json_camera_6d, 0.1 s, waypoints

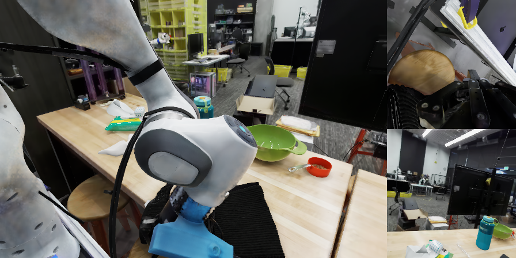R -82 272 456, -45 79 42, -89 -39 -21, 0. Camera 478, -2 -89 -46
{"arm": {"position": [-0.082, 0.272, 0.456], "rotation": [0.003, 0.468, -0.884, -0.895, -0.393, -0.211], "gripper": 0.000}}

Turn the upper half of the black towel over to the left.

{"arm": {"position": [-0.080, 0.261, 0.484], "rotation": [0.001, 0.460, -0.888, -0.908, -0.371, -0.194], "gripper": 0.000}}
